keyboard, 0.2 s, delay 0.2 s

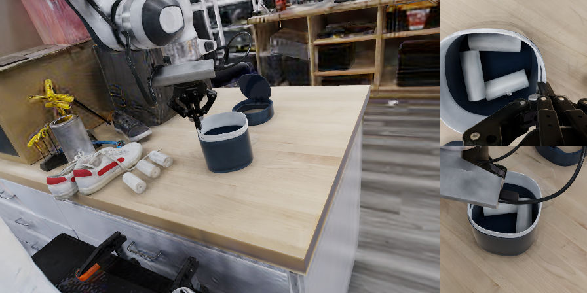R -122 304 706, -3 100 2, -100 -3 2, 2. Camera 423, -10 47 88, 98 20 0

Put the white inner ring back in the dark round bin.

> x2
